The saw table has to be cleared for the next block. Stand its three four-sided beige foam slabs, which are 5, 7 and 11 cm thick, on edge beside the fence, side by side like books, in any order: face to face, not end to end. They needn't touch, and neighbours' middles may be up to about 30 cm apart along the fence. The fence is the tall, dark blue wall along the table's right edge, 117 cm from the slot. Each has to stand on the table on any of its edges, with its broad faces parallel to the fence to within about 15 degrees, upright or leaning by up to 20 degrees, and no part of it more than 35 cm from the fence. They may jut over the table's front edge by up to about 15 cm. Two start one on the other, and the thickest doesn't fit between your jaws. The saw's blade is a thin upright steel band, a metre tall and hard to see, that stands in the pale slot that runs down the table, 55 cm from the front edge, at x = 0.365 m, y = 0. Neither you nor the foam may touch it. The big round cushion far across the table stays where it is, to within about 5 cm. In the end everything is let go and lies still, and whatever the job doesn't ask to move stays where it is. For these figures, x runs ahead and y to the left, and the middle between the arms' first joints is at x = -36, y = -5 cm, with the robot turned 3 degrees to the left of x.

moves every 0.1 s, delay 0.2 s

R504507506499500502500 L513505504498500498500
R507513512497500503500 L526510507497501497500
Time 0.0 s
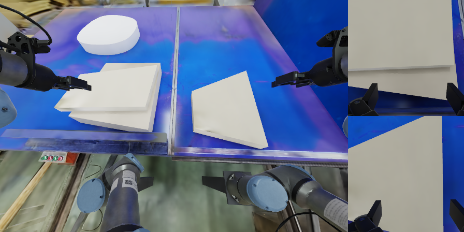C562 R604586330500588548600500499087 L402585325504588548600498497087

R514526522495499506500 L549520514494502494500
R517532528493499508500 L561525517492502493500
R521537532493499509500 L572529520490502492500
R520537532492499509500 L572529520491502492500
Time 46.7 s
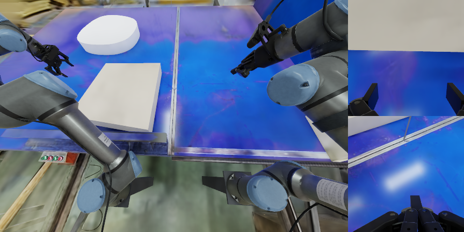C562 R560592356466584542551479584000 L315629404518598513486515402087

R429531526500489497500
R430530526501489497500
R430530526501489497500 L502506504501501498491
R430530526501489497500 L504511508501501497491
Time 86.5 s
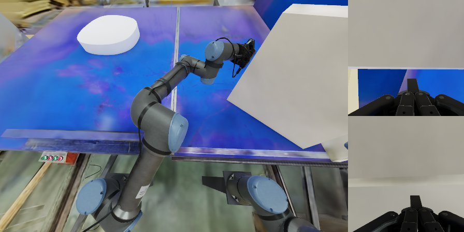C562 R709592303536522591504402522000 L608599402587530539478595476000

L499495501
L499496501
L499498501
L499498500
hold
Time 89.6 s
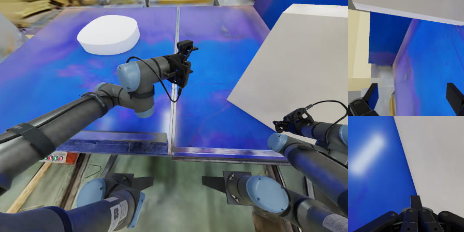C562 R645657322502584554582467548000 L520579361571529564487595471087

R462535535490497487500
R471531535493499482500
R480527535495501480500
R490520534499504478500
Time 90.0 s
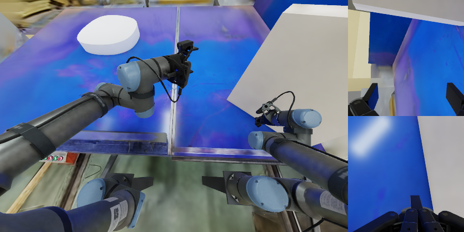C562 R630669335511589543574464556000 L520579361571529564487595471087

R494515535502505478500
R497508534506505478500
R496504534507505478500
R496501525507504482500
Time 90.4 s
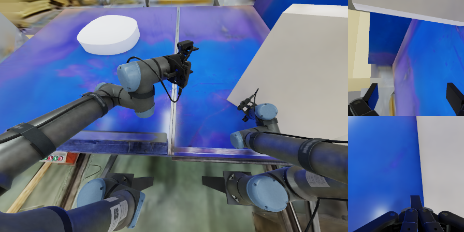C562 R625676348536583542564445553000 L520579361571529564487595471087

R496500518506503487500
R498500508503501494500
R499500503
R500501500
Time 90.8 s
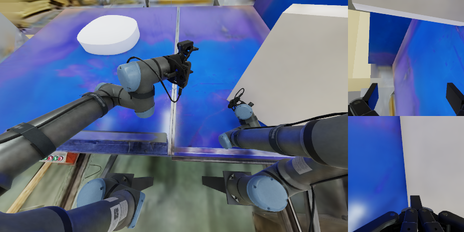C562 R624676356554570547553428545000 L520579361571529564487595471087

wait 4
R502502500
R503504501
R505507504
R506509506
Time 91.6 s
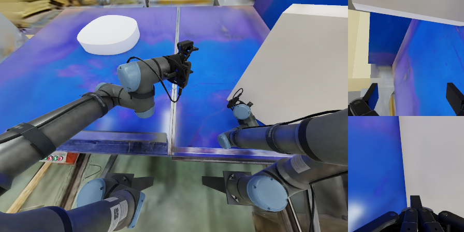C562 R624677357555569547553428545000 L520579361571529564487595471087

R507508507
R507505506
R507502507
R508501508
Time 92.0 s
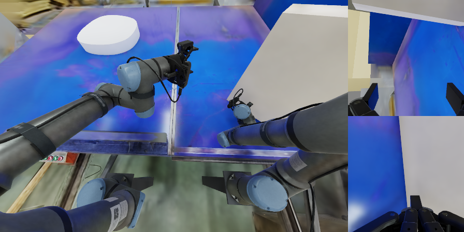C562 R626679359555569547553428545000 L520579361571529564487595471087

R509500510499501500500
R510500511499502500500
R500500500500500500500
R500500500
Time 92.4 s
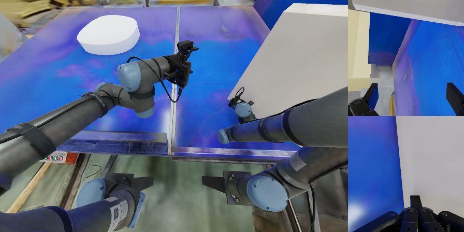C562 R628680361555569547553428545000 L520579361571529564487595471087

R494501491
hold
hold
hold
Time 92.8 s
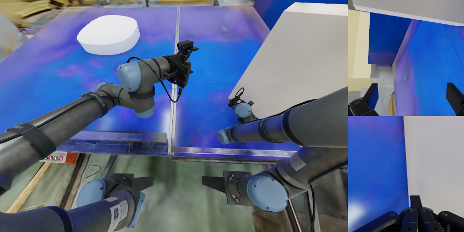C562 R628680361555569547553428545000 L520579361571529564487595471087

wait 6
R500500501
R501500502
R502499504
R503499506
R504500506499501500500
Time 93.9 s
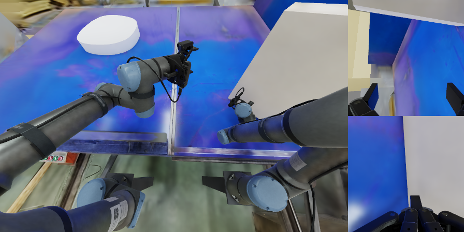C562 R628680361555569547553428545000 L520579361571529564487595471087

R504501506
R505501506499502500500
R505500506
R505500506
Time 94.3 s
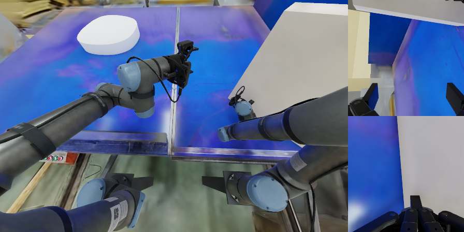C562 R630679363556569546553428545000 L520579361571529564487595471087

R500500500
R500500500
hold
hold
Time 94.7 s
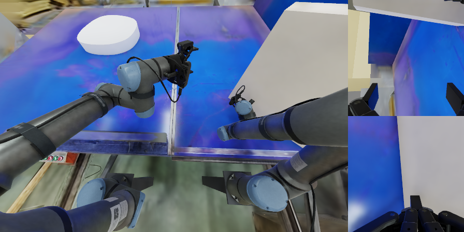C562 R630679364556569546553428544000 L520579361571529564487595471087

hold
hold
R496498496503500505514
R491495492505501510508
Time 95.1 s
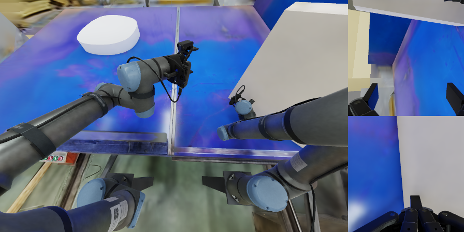C562 R630679364556569545553428544000 L520579361571529564487595471087

R483489486510502519525
R478486483512502523513
R477488485514502527531
R477493490514502527520
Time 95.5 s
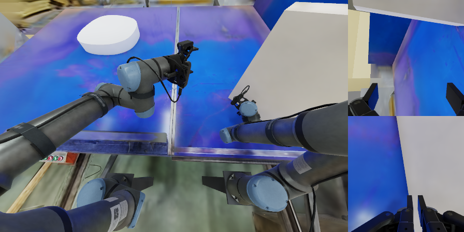C562 R626677360546574550564434538015 L520579361571529564487595471087

R480502502514503527528
R481509510514503527517
R483514516513503527526
R483514516514503527516
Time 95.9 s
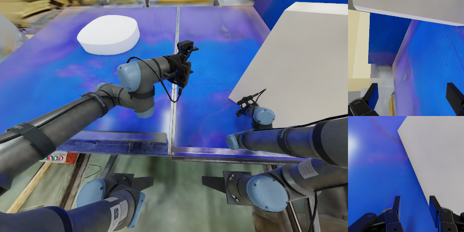C562 R618675358522575562585454526046 L520579361571529564487595471087

R483513516514503527527
R483514516514503527516
R488511516511502522520
R493510514509501517508
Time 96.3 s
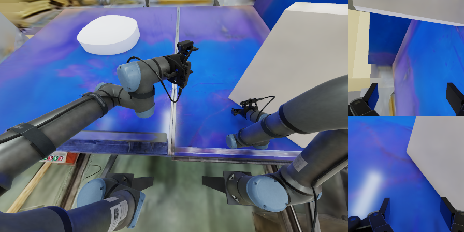C562 R612679363499567574597482517073 L520579361571529564487595471087

R501506511504501509506
R506504509502500504500
R508501508
R508499507
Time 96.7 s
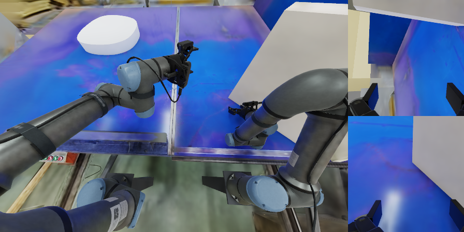C562 R610683368488559580599500515087 L520579361571529564487595471087

R506500506
R506500507500501500500
R506499508500502500500
R507499509
